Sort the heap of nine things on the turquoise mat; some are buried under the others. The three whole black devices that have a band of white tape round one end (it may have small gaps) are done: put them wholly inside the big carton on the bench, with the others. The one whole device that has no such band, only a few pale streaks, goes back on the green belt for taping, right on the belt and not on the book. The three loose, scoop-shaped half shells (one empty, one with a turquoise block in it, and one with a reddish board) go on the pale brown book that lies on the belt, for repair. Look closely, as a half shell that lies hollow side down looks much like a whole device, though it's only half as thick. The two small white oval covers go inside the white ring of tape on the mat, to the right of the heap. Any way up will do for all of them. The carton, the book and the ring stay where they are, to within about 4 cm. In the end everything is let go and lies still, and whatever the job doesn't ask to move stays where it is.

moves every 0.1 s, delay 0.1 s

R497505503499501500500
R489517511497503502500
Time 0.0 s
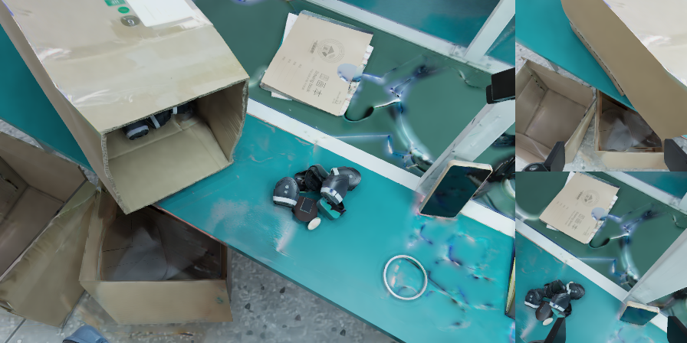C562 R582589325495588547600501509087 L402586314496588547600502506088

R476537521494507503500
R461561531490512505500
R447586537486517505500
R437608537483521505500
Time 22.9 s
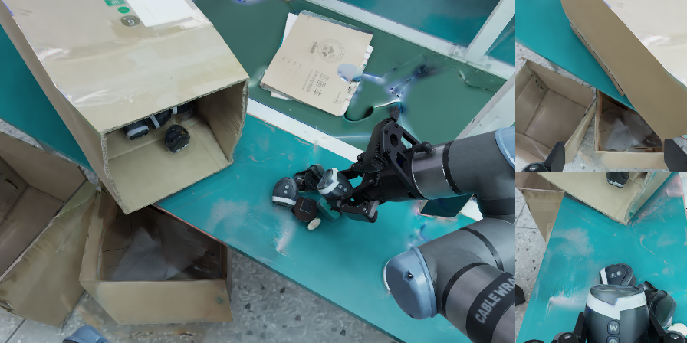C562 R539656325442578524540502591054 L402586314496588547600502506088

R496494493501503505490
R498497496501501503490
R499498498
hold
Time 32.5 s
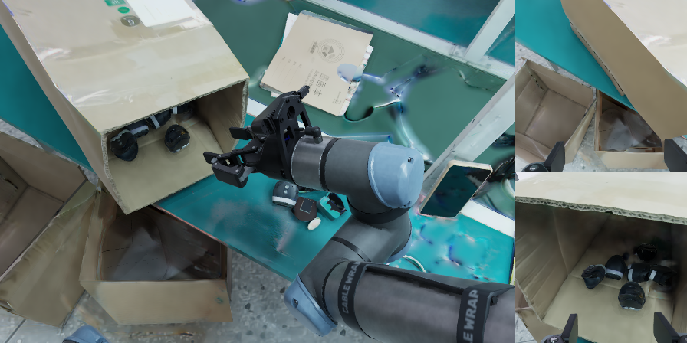C562 R488641339425548544558517580069 L402586314496588547600502506088

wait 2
R500502501499501499500
R501506504495503499500
R504512508490506498500
R507518514484511498500
R512524519478516497500
R518531523472521496500
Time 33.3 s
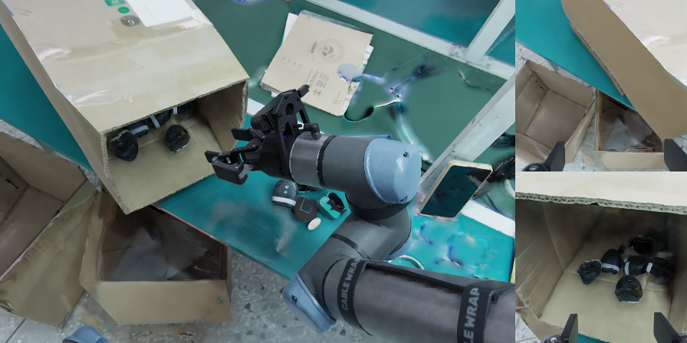C562 R488644341427553544561521576069 L402586314496588547600502506088

R524536526467526495500
R530540526463531493500
R537542525461536492500
R544542522459540491500
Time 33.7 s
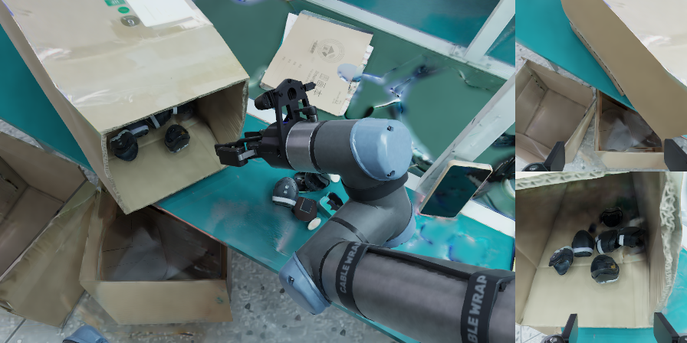C562 R494652347438566542576536554069 L402586314496588547600502506088

R550541519459544490500
R556539514459547489500
R560535509461549488500
R564530503463550487500
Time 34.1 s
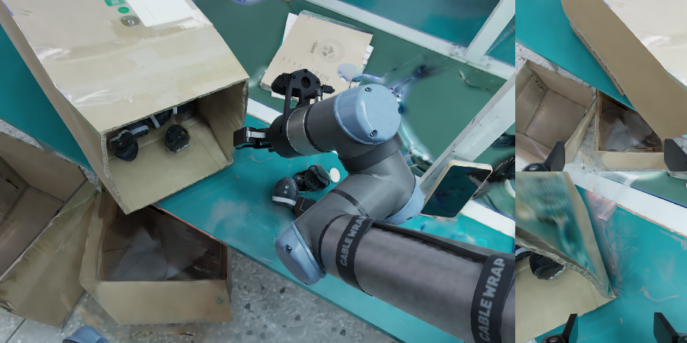C562 R505663351457584534590542511069 L402586314496588547600502506088

R565524497466550486500
R566518493469548485500
R564512489473546485500
R560507486476542485500
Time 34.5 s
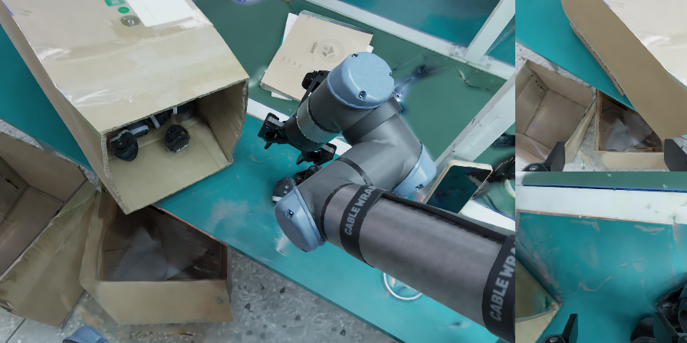C562 R520670351478596520588528462069 L402586314496588547600502506088

R554503485480538486500
R547500485483533487500
R538498487487526489500
R528497490491519492500
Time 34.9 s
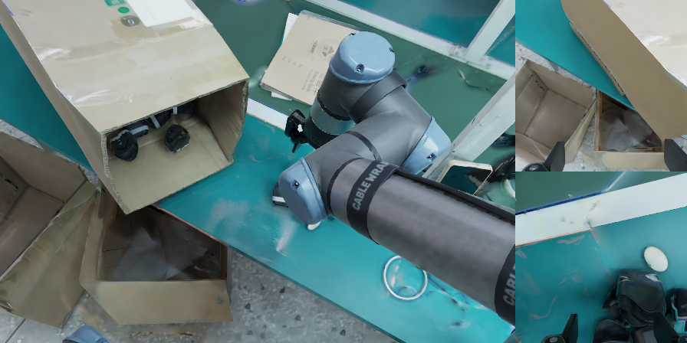C562 R535671347495600505571507430069 L402586314496588547600502506088

R518497494495512495500
R510498497497507497500
R505498499499504498500
R502499500
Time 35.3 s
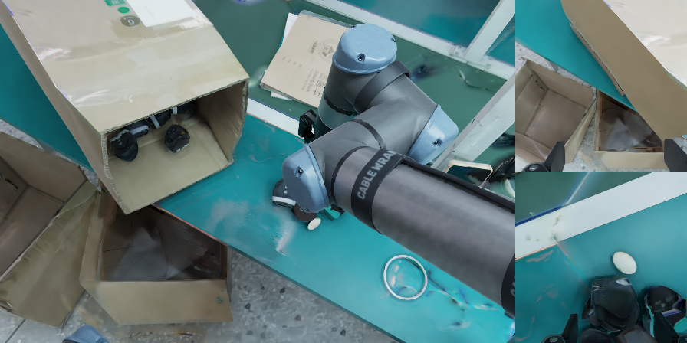C562 R539671345500600500564500423069 L402586314496588547600502506088

hold
hold
hold
hold
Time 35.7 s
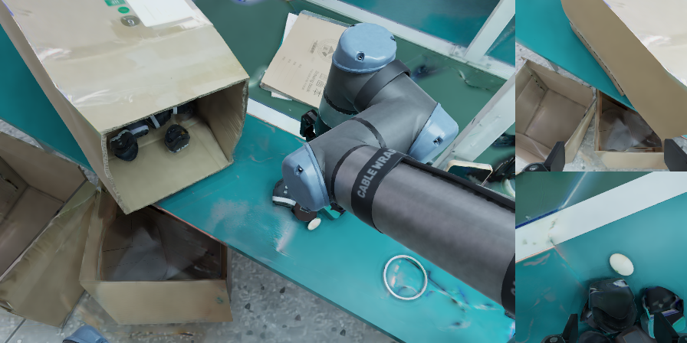C562 R540670345500600500563500422069 L402586314496588547600502506088

hold
R500505501497498498500
R500509501495497496500
R500515502492496494500
R501520503490495492500
R501521502491495492500
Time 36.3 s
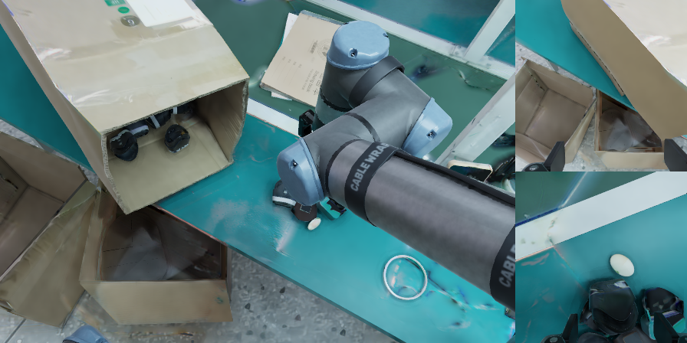C562 R539672346503600497564496423069 L402586314496588547600502506088

R501521502492496493500
R502520501494497494500
R502518500496498496500
R502517499497499498500
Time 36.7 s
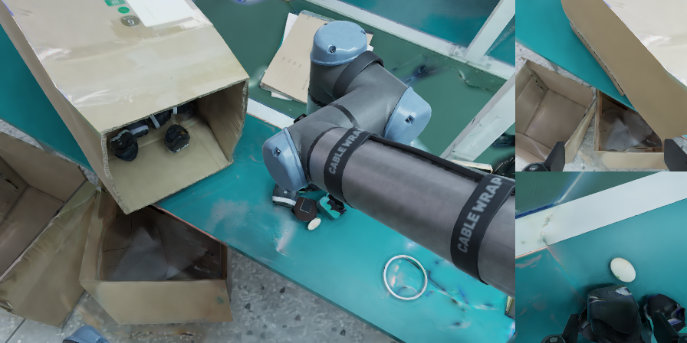C562 R540676346509599490566487426069 L402586314496588547600502506088

R502516498
R502516498
R502516498
R502515498
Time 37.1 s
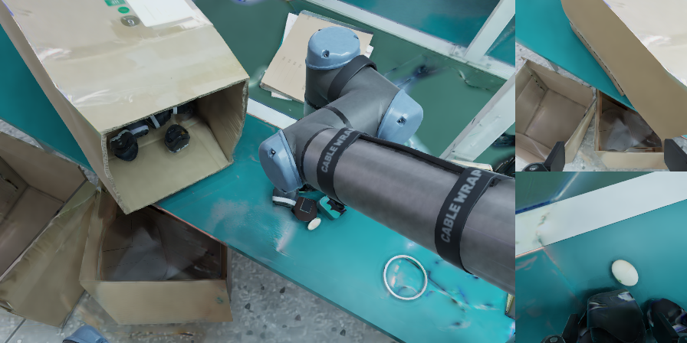C562 R540680346510599489567485427069 L402586314496588547600502506088

R503514498
R502511498500500500460
R502508499500500499460
R502505499500500499460
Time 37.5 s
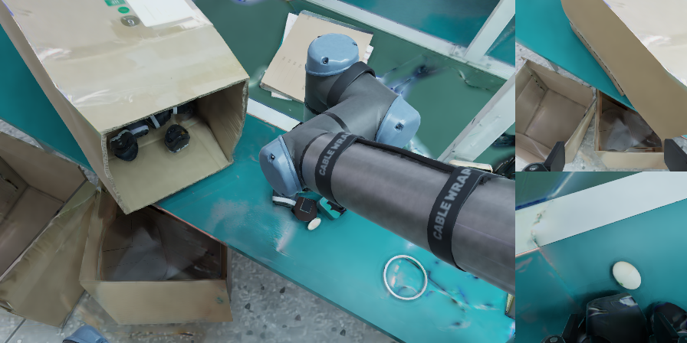C562 R540683346510599489567485427069 L402586314496588547600502506088

R502504499
R501503499499500500460
R501502498499500500460
R501502498499500500460
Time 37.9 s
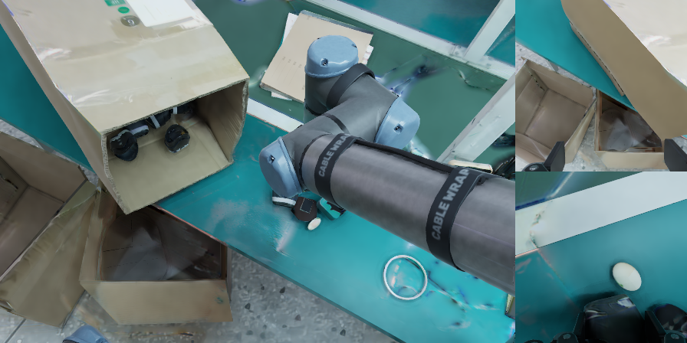C562 R540683346510599489567485427054 L402586314496588547600502506088

R501502498499500500460
R501492498
R501482498
R501465499
R501450500
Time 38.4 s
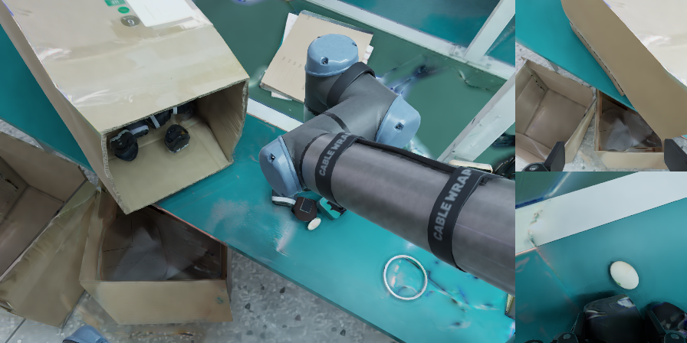C562 R540682345511599488567484427054 L402586314496588547600502506088

R501447500
R501449500
R501462500
R501475500
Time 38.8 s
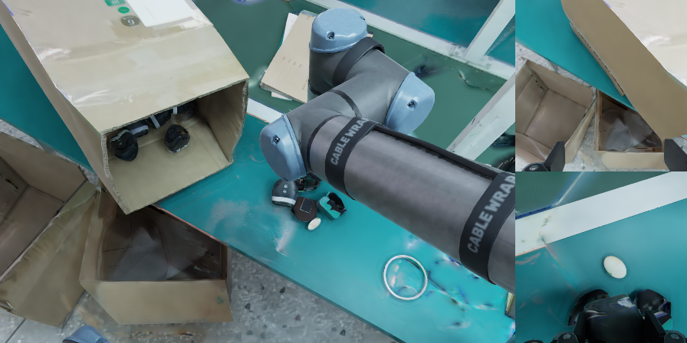C562 R540670345511599488567484427054 L402586314496588547600502506088

R501486500
R501493499
R501497500
hold
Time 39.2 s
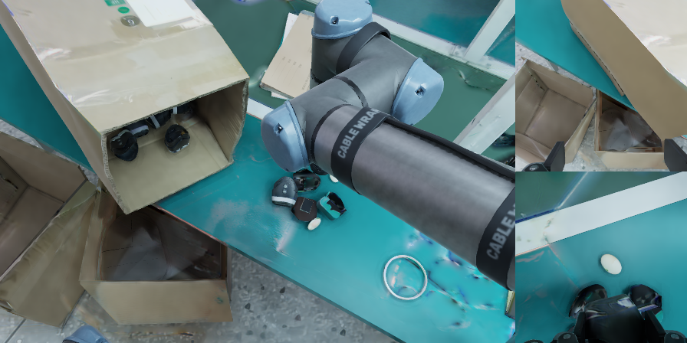C562 R540665345511599488567484427054 L402586314496588547600502506088

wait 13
R501500503
R505502514500497501490
R512505531501494503490
R522508551502490505490
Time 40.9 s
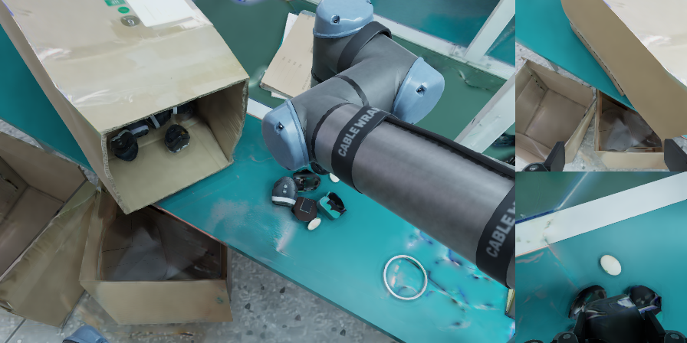C562 R541665347510599488568484428054 L402586314496588547600502506088

R533512570502487507490
R546516585503484507490
R559521595504481508490
R572525599505480507490
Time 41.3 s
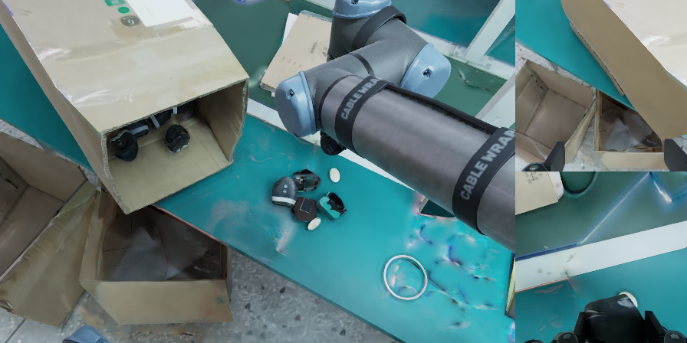C562 R550669364506599491576489436054 L402586314496588547600502506088

R582528598506480507490
R566522574505485505490
R568523567505485504490
R566522558505487503490
